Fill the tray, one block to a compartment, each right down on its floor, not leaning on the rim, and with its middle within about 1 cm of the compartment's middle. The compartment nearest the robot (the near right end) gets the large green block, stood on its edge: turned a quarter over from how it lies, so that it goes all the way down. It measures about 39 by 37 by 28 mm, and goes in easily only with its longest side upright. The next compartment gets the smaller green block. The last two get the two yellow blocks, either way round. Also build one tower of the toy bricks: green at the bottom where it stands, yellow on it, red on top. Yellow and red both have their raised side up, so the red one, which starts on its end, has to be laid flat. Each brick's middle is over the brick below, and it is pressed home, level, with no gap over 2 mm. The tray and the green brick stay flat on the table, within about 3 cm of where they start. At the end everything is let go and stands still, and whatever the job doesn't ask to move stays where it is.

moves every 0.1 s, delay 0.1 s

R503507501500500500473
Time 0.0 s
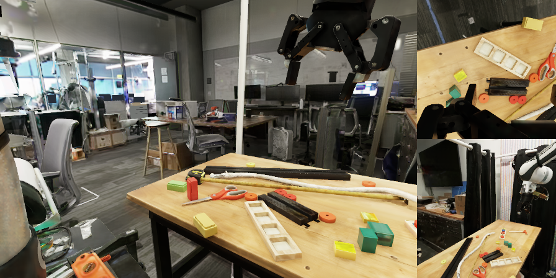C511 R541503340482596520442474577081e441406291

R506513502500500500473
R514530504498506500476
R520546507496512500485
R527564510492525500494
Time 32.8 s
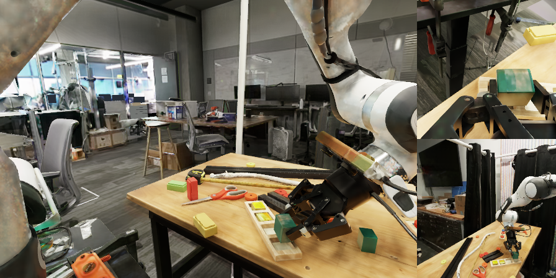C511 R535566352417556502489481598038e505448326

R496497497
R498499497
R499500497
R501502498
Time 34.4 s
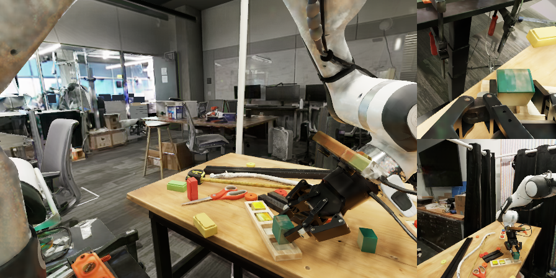C511 R534567351418557500488483598038e505447327

R501510502
R501508502
R502505503
R502504503
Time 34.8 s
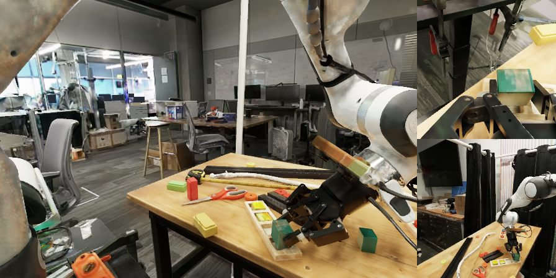C511 R534569351417556500488483598038e505448327

R502504503
R502504503
R502504503
R502503503
R502502503
R502501503
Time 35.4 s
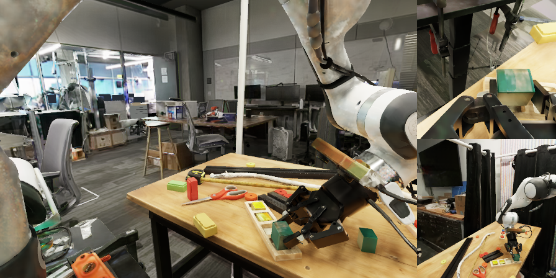C511 R534570351417556500488483598037e505448327

R501499503
R500498502
R500498502
R499499501
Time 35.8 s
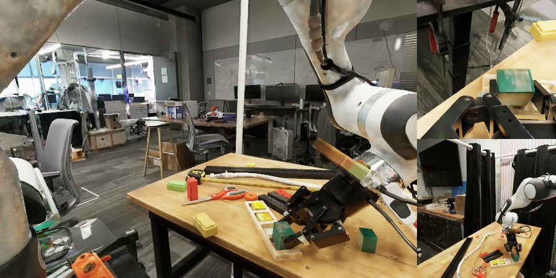C511 R534570351418557500488483598037e506449327

R499499500
R498499500
R498499500
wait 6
R501498497
R501497494499501500490
R501498494
R501499494
R501501496
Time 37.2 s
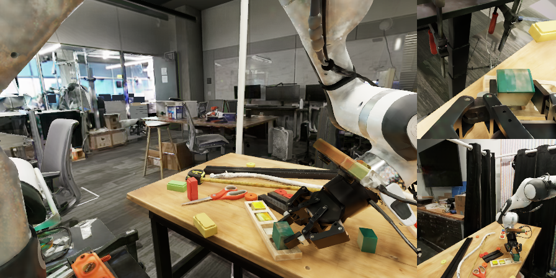C511 R534570351417556501490484598037e506449327

R500504497
R500506499
R500507500
R501506500
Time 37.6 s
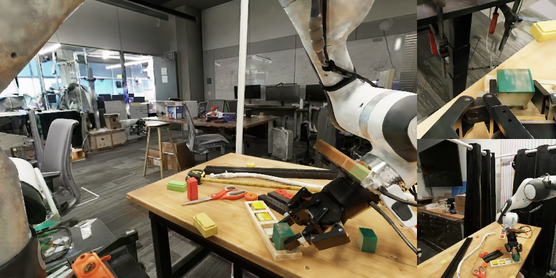C511 R534571351417555500490484598037e506450327

R501505500
R502504501
R503503501
R503503501
